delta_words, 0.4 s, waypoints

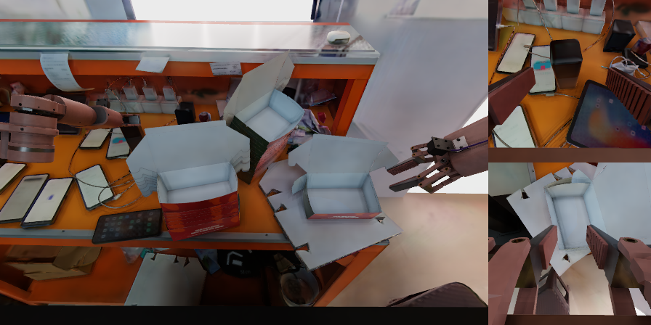R 331 388 327, -45 86 24, 24 -14 96, 36. L -365 421 568, -9 67 74, 99 -1 13, 81. Base. Head 0 46. Camera 576, 0 72 70, 100 0 0

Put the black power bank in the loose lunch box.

R left 31 down 85 near 10 tipaway 3 ccw 14 tipright 3 open 1 L left 3 down 7 away 7 tipaway 0 B500500500
